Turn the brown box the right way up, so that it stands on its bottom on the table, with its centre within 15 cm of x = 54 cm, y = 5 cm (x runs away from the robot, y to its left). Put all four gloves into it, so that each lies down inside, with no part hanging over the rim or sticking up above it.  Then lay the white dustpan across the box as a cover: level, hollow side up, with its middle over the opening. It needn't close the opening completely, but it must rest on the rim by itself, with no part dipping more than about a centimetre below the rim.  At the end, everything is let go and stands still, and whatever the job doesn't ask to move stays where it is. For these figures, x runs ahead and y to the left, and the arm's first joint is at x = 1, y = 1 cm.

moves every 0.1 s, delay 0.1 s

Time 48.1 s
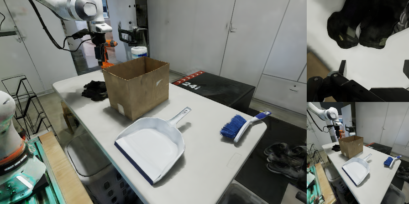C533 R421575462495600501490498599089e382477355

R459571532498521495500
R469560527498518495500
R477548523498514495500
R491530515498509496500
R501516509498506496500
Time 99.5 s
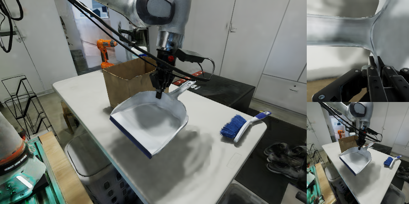C533 R503574371480596479437471428007e405482351

R497411508497502501493
R496430524497506501493
R494446538497510501493
R493466556497515502493
R493480570498518502493
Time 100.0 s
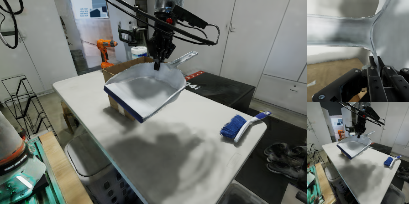C533 R501550378480596480432471433007e403481351

R494489577498520503493
R494492579498521503493
R494491578499522503493
R494490577499522502493
R494488576499521502493
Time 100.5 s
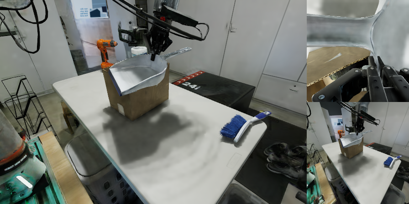C533 R498551406474595486416470454007e410488362

R493487575499520502493
R494486561499516502493
R496486548499512501493
R497485527499507501493
R498483513500503501493
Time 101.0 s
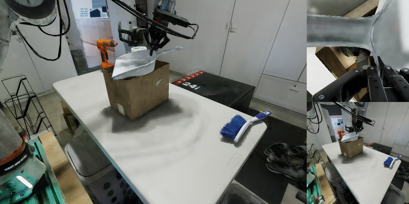C533 R496553430471595492408470475007e417498371

R497482504
R496481500
R495481498501499503493
R494482498501499503493
R495484499
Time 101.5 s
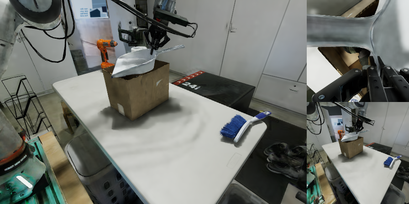C533 R497552432471595492407470478007e419501373

R497488501
R498491502
R499496503
R499499502
hold
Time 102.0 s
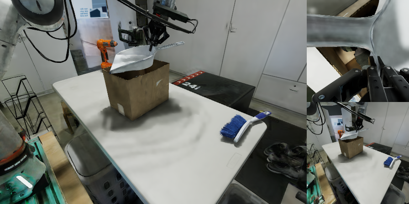C533 R496548432470595492408469477007e420502373

hold
hold
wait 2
R500507499
R500514499
R500518499
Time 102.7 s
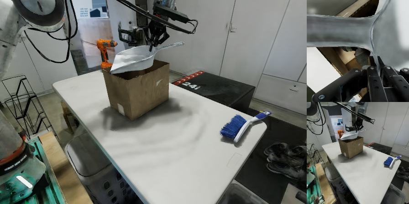C533 R496549433469595492408468477007e421503373

R500520500
R499517500
R498513500
R497510500
R497509499
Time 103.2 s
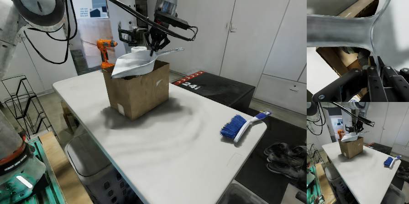C533 R496555433468595492408467478007e420503373

R497506498501498498539
R497504498501498499539
R497503498501498499537
R497503498501498498528
R497503498501498498519
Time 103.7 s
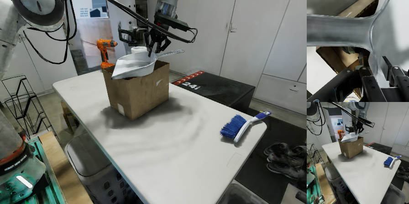C533 R496556433468595492408467478030e420502373

R497503498501498498511
R496503496
R497504494
R498507492
R500508493
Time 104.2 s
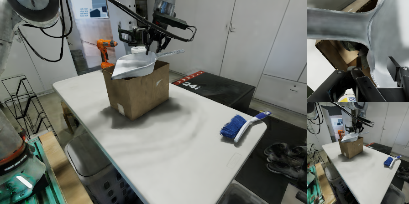C533 R496555434470595494408470476045e418500373

R501507496
R501504498
R502500500
R502498501
R502498502
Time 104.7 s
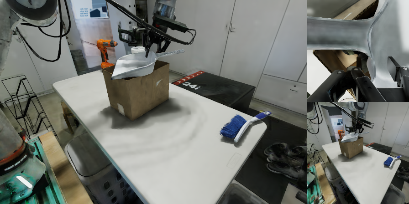C533 R495557432470595493408469476045e417499372

R502498502
R502498502
R502498501
R502498501
hold
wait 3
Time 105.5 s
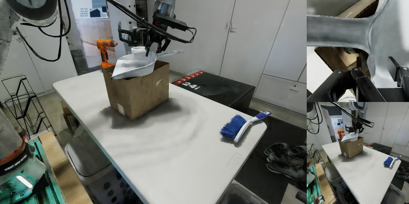C533 R496556432471595493408470476045e417499372

R500502500
R500502500
hold
R502496500500500499500
R503490500500500497500
R507476501501500493500
R510465502503501489500
R504453500504501486500
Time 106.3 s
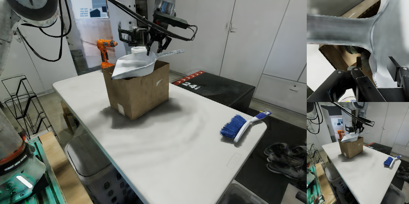C533 R498554433474596493407473476045e416498372

R497445498505501483500
R482440492505501483540
R467440487506501484540
R463453485506501489540
R463467484506500492533
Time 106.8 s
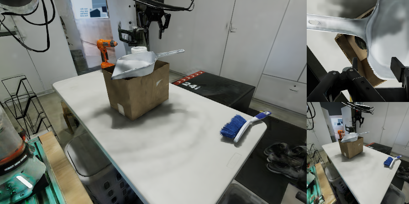C533 R498533432495600496403494475061e408490367

R472487487504500496524
R482502491503500499516
R488510496502501500507
R493512499
R494509500
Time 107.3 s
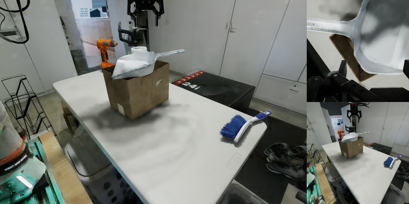C533 R492525428499600498403499475089e399482358

R493506501
R492504499
R492504498
R494505497
R497505497
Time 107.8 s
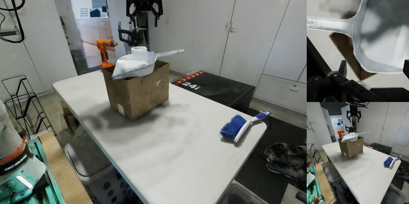C533 R490525429500600500403501475089e397481357

R500505499
R501503500
R502501501
R502499501
R502499501
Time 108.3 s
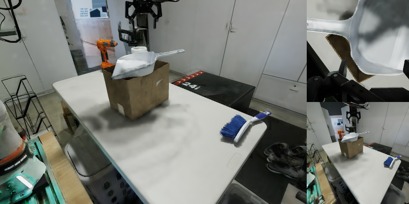C533 R489527428500600500403500476089e396480356

R503499501
R503499501
R503499501
R503499501
R502499501
R502499501
R502499501
R502500501
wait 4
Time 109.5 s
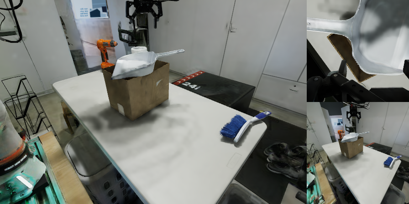C533 R490527428500600500403500476089e397480356

hold
hold
R498499499
R498499499
R498500499
R498500499
R498500499
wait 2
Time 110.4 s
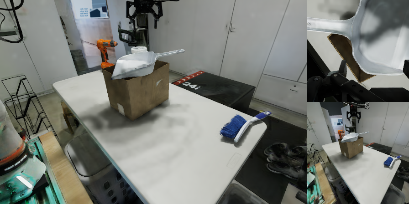C533 R490527429500600500403500476089e397480356

hold
hold
hold
hold
hold
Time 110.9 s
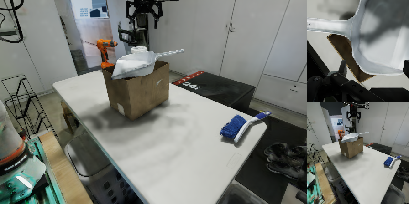C533 R490527428500600500403500476089e397480356

hold
hold
hold
hold
hold
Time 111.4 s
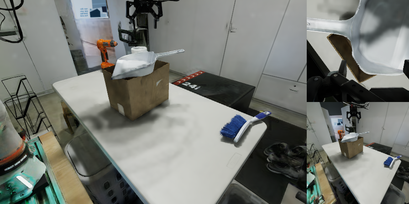C533 R490527428500600500403500476089e397480356

done
